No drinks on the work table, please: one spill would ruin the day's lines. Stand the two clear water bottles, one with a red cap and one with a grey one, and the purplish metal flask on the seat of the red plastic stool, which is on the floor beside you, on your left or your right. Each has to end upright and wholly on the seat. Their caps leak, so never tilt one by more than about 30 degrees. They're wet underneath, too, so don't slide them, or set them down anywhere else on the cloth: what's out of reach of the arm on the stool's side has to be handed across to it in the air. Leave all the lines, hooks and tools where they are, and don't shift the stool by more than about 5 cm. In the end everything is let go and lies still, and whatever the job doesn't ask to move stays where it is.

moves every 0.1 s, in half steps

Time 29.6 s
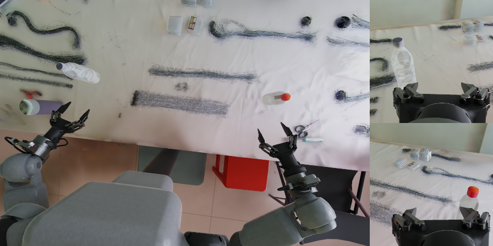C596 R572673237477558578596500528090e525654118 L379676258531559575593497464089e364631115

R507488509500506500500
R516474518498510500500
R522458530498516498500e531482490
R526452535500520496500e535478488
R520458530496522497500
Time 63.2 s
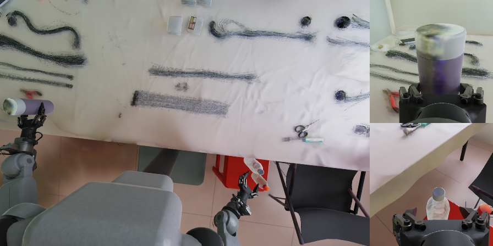C596 R581739159557571542559500419089e528603086 L309696261487543589599501514074e351627120

R489454546500480500500 L566498514500514498490
R487440560500474500500 L585498516500518498490
R479424577500466500500 L608498523500524500490
R474416584500460500500 L620496526500528500490
R468416586500456500500 L628494527500530498490
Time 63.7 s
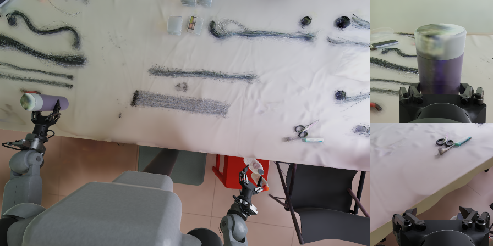C596 R576722176544571555578500437089e537590088 L332695266504543590600500496074e350626121

R466422583500456500500 L626494525500532498490
R461426579498456500500e541434521 L626494523500534500490
R457430576498456500500e535438522 L624494523500534500490e485512524
R457430574500458500500 L626494523502534498490e483516528
R452436572500456500500 L626494523502534498490
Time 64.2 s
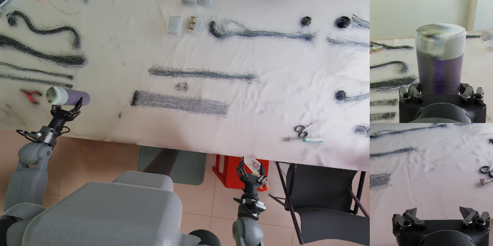C596 R566704195521571568595500470089e547574093 L363694271530543585594500467074e344627127

R446440571500456500500 L625494519500536500490
R444442569500456500500 L627492517500536500490
R440442570500456500500e525468525 L627494515500536500490
R438444570500458500500e523476523 L628494513500538498490
R436444570500458500500 L626494511500538498490
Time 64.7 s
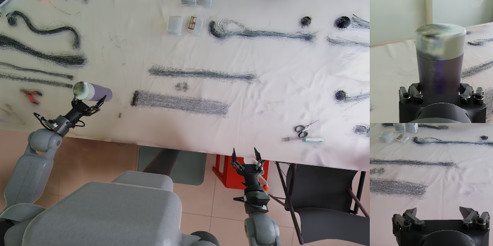C596 R552690212495571570600501507089e555565100 L394693275555543571579500439074e336630141

R432446571500456500500 L624494509500536500490
R428446571500456498500 L626494507500536500490e489538576
R424446572502458500500 L627492505500538498490e498542579
R418446572502458500500e544526531 L625492503500536498490
R418448572502456500500e551540538 L619496502500534500490
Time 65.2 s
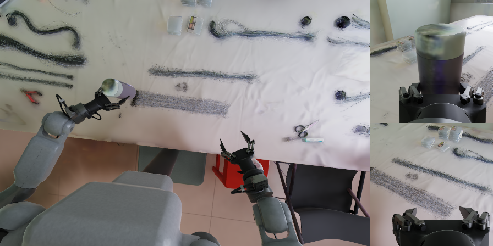C596 R534678228470572563591501542089e566566109 L426691276575543550555500417074e334639160

R411442581504456502500 L623496497500534500490
R409442582504456500500 L622496495500534500490
R403442580504456500500 L624494493500532500490
R401442581504458502500 L622494491498530500490
R401444581504460502500 L624492489498530498490
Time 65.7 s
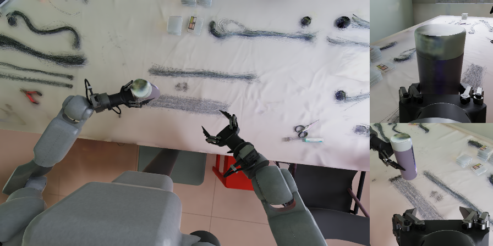C596 R512665246450572549571502570089e582578128 L456690274586543526529500404074e342651181

R401444581504462500500 L623494487500528498490e568550576
R408450572504466500500 L611496486500524500490e566544564
R415454565504470502500 L599496486498520500490
R437466548502480502500 L571496491498514500490
R452474536502486500500 L554498493500510498490
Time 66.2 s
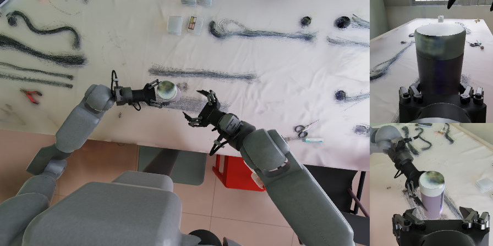C596 R494656260440571537553501585089e592586156 L479688271590543511512501401074e355659195

R476486519500492500500 L528502497
R489492509 L512502499
R500498504
hold
L504498498
L504498498
hold
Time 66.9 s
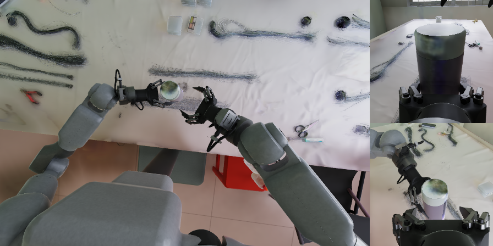C596 R492655261439571536551501586089e593587162 L482689270590542510510501401074e357660197

hold
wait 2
R482514504
R467528510
R447550514
R438564522
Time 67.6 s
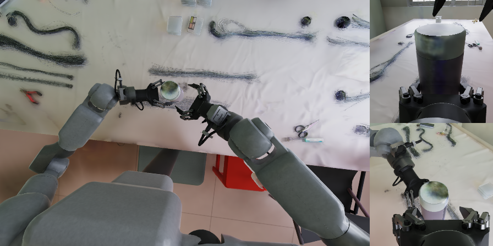C596 R486660266440571537552499585089e593589170 L482689270590542510510500401074e357660197

R438566520
R442562517
R455550514
R463542511
R477528507
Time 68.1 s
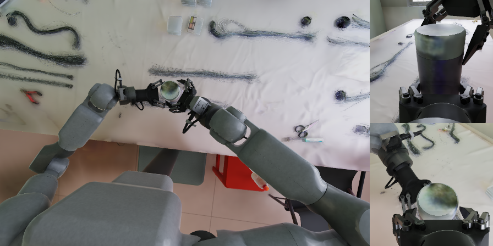C596 R475672271439571536551500586089e591593187 L482689270590542510510500401074e357660197

R482520502e493496529
R492510501e498492516
hold
hold
hold
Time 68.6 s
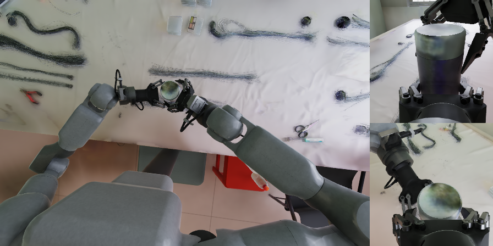C596 R474674271439571536551501586089e590593190 L482689270590542510510500401074e357660197

hold
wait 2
R500500500500500500460
R500500500500500500460
R500500500500500500460
R500500498500500500460
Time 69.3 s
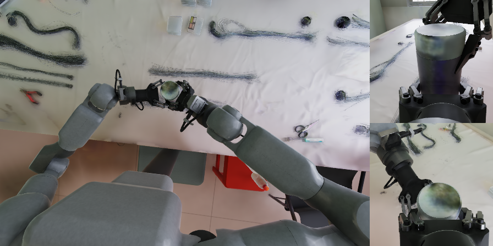C596 R474674271439571536551501586074e590593190 L482689270590542510510500401074e357660197

R500500498500500500460
R500500498500500500460
hold
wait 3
L500500500500500500517
L500500500500500500517
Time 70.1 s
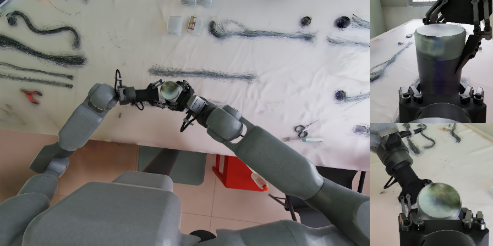C596 R474674271439571536551501586074e590593190 L482689270590542509510500401074e357660197

L500500500500500500515
R498496504 L494512501498500504505
R498496504 L494512501
R498496504 L496508500
R498496504 L498506500
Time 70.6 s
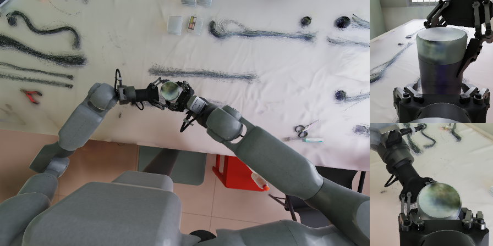C596 R474674270439571535551501586074e590593189 L482688270590542509510501400089e357659197

R518498502 L488500497
R536500500 L477492497
R569504490500504498490 L459480497
R590506477500506498490 L449472494
R605510455500510500490 L433468494
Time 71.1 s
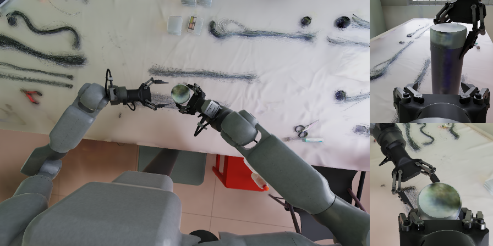C596 R486674267439571536551500586074e592590176 L473685269590543509510500400089e350656194

R614510440500512500490 L424466491
R616516423498514498490 L418474492
R613516418498516498490 L418482492
R604514409496518500490 L426488491
R601516405496520500490 L433488492
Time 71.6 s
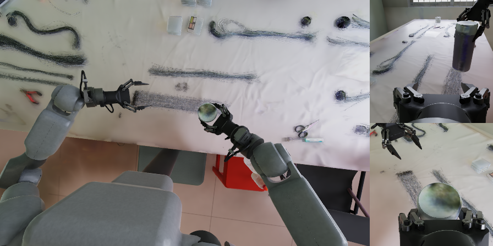C596 R511676248443570543559499580074e587581141 L453680267590543509510500400089e338647188

R592516398498524500490e431460347 L451488494
R587516391496526500490e415458351 L465490496e487488479
R573510386496532500490 L485494496e498498486
R569510385498534500490 L496496498
R555516374498536500490
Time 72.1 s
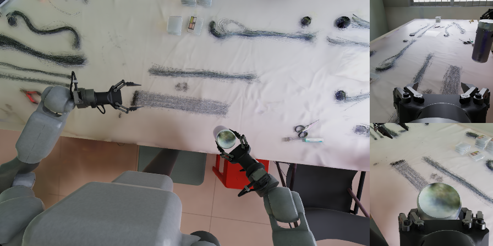C596 R528678226452570553574499568074e569570111 L447679267590543509510500401089e335644184

R553522371496536500490
R549524369496532502490e376452422
R551526371496530500490e381466436
R557532374496528500490
R554534379496526500490
